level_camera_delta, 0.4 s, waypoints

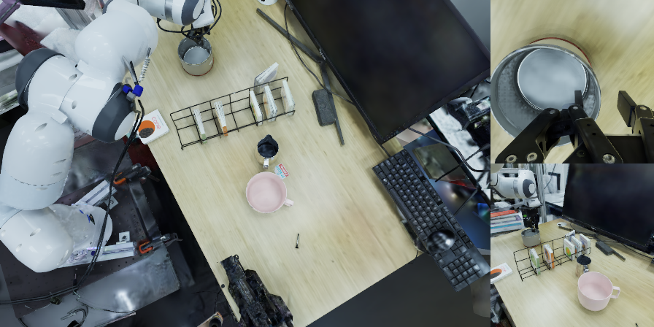R -139 1018 678, 0 100 0, 46 -1 89, 44. Camera 1098, 0 97 22, 100 0 0

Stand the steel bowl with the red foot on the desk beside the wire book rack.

R497402498500500501501
